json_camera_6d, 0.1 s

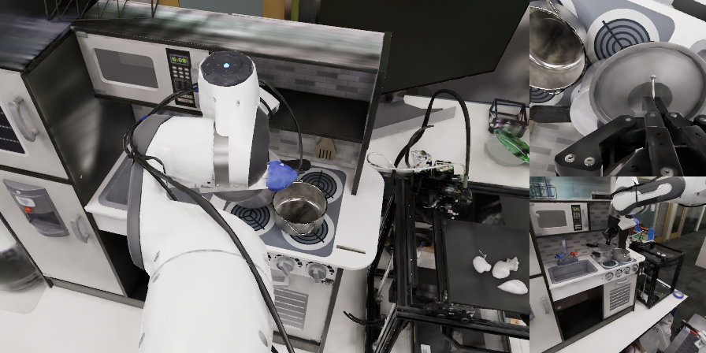R -56 -6 899, -3 40 91, -100 7 -6, 3. Camera 1333, 0 -68 -74
{"arm": {"position": [-0.056, -0.006, 0.899], "rotation": [0.084, 0.912, -0.401, -0.996, 0.067, -0.057], "gripper": 0.003}}

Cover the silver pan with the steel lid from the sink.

{"arm": {"position": [-0.016, -0.009, 0.897], "rotation": [0.082, 0.912, -0.403, -0.996, 0.066, -0.055], "gripper": 0.000}}
